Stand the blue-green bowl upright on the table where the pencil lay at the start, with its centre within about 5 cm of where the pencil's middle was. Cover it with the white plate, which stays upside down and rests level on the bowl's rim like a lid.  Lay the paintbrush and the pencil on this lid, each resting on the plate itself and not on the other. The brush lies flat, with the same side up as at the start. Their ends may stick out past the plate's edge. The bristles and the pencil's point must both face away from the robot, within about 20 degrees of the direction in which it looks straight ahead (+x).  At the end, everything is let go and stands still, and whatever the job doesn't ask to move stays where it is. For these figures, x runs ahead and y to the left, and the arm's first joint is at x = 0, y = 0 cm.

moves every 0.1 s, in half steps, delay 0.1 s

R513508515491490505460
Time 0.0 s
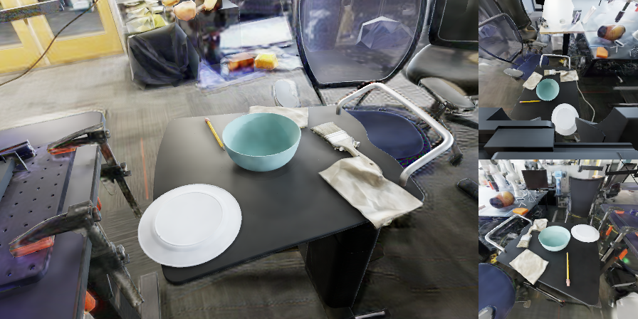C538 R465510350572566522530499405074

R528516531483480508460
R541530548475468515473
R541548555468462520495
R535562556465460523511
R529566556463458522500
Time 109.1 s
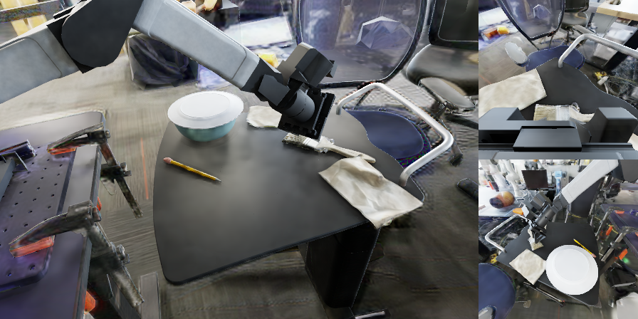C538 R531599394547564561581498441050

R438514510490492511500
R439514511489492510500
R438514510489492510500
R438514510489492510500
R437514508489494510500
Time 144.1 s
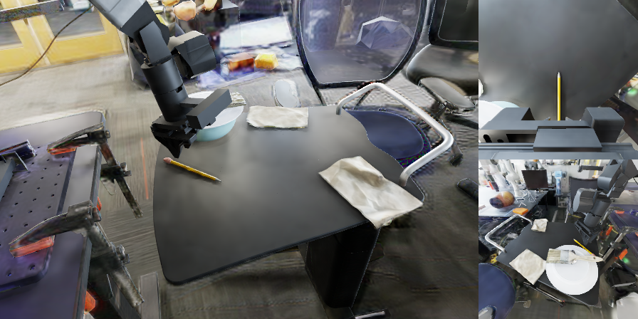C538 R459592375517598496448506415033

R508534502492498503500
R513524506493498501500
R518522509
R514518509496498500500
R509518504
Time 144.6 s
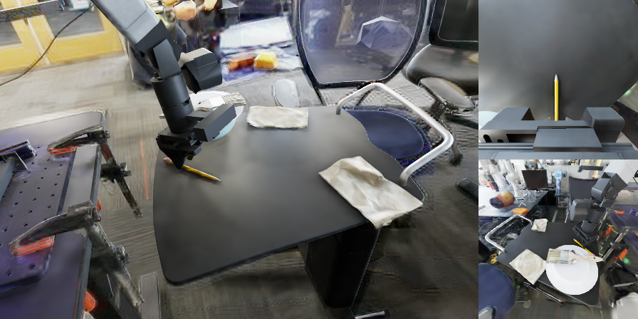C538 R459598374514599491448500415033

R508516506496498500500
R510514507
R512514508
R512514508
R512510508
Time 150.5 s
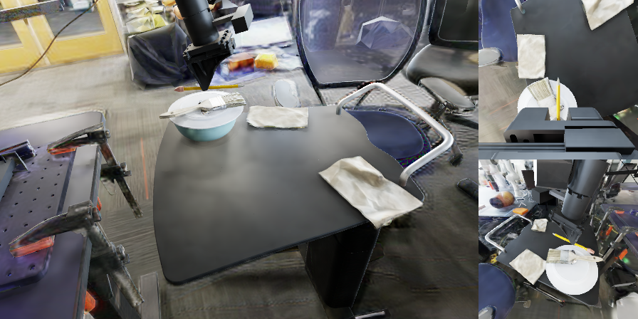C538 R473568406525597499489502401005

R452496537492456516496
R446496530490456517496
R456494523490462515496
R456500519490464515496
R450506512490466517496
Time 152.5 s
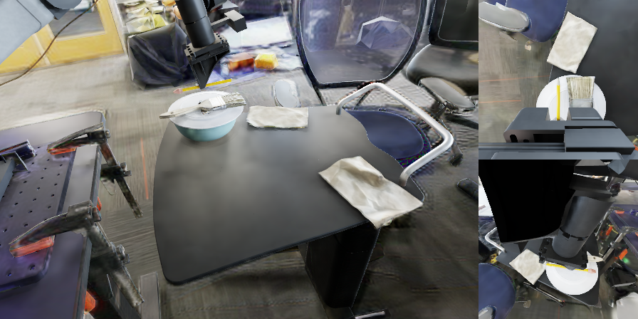C538 R467576423521598504529498404005

R477492487496496509496
R485492490497498505496
R494490495
R500488500
R505484504
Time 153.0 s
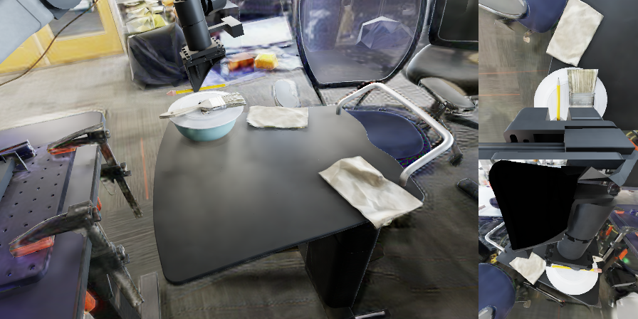C538 R464577421515599502532497405005

R508482506
R508484506
R506486505
R505492504
R505498503
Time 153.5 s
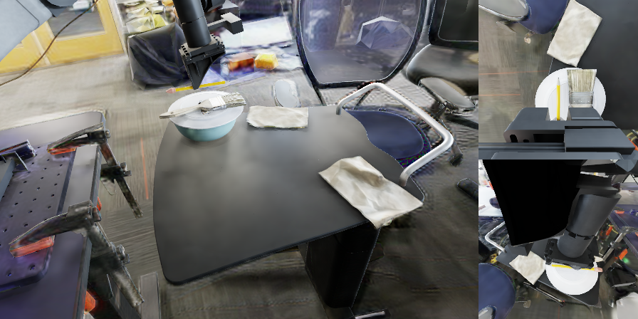C538 R464575421516599503532498405005

R504502502
R504506502
R504506502
R502506501
R502504501
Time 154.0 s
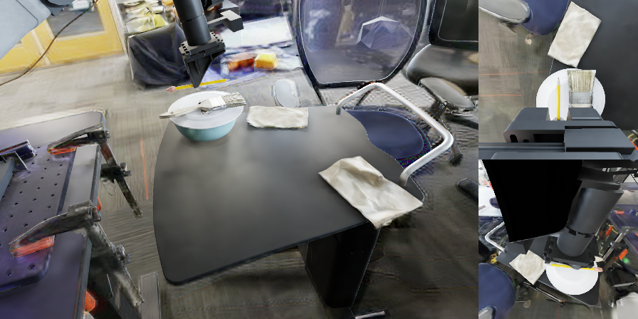C538 R464574422516599504532498405005

R500506500
R499504497
R499504497
R499504497
R499504497
R499504497
R499512497
R500518500
R500524500
R502526501
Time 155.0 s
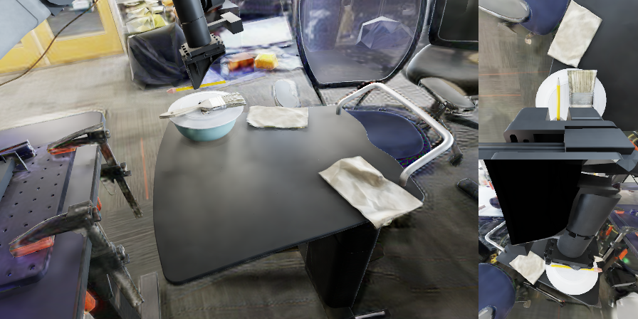C538 R464575422516599504532498405005

R500532500
R500534500
R501532503
R501534503
R500530500
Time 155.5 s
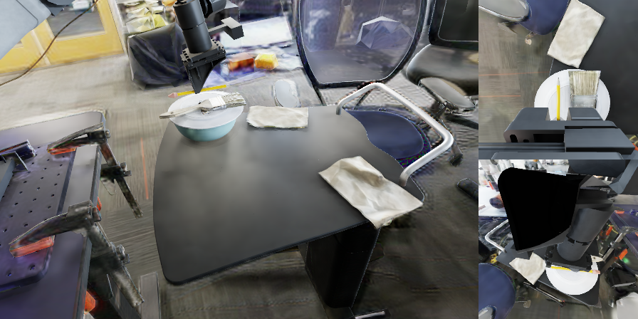C538 R464578422517598504532499405005

R498526499
R498524499496500503514
R497522496496500503514
R495522496496500503513
R495522496
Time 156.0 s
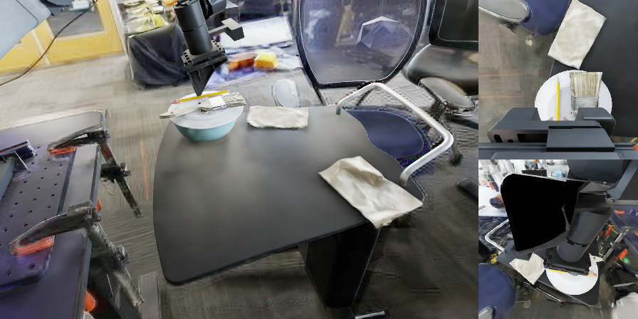C538 R465579422518598505532499405020

R495522496
R497520496
R499512497
R504484506504500497500
R510460511507500494500
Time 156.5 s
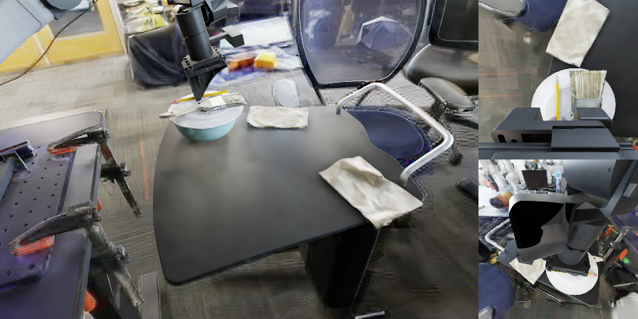C538 R464582421516599503532498405018

R507438508504500495500
R505416504501500498500
R492384489
R478372472
R460384450494500504533
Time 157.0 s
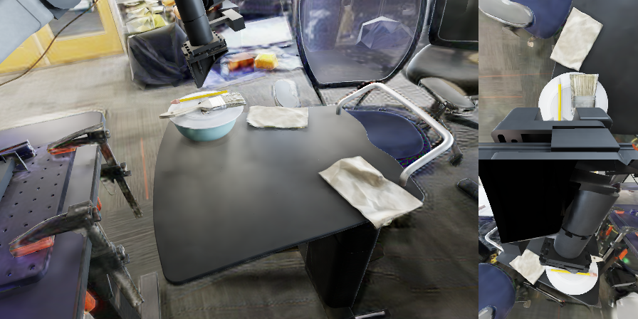C538 R465573423518598505532499405018

R460380450496500503533
R475404468501500498520
R487430481
R492458489
R492472489
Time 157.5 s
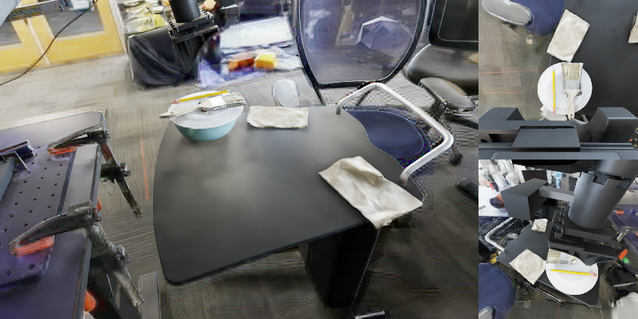C538 R461560417516599504532498405051

R494472490
R495470491
R496468494
R499472497
R501480498
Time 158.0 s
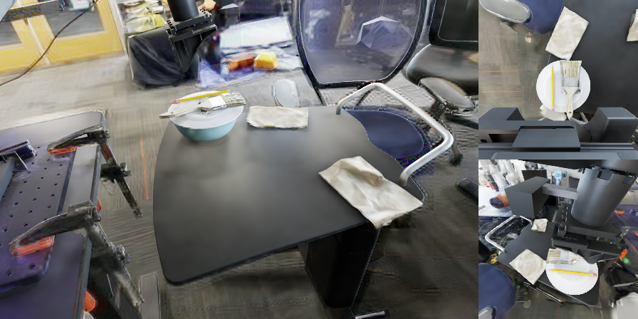C538 R459559416515599503532498405051

R502494501
R501504498
R501508498
R501508498
R500508500
R500508500
R500508500
R500508500
R500508500
R500508500
R500508500
R500508500
R500508500
R500508500
R500506500
R500506500
R500506500
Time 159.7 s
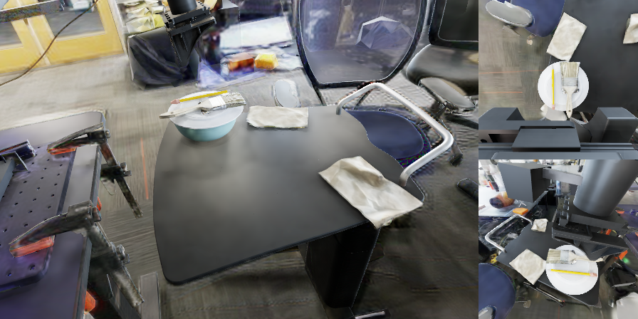C538 R460556416517599504532498405051

hold
hold
hold
hold
hold
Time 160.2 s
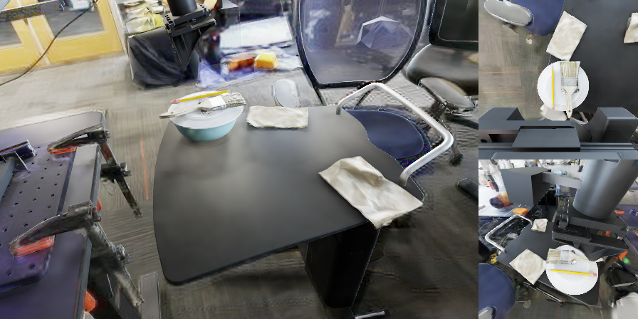C538 R460557416516599503532498405051

done
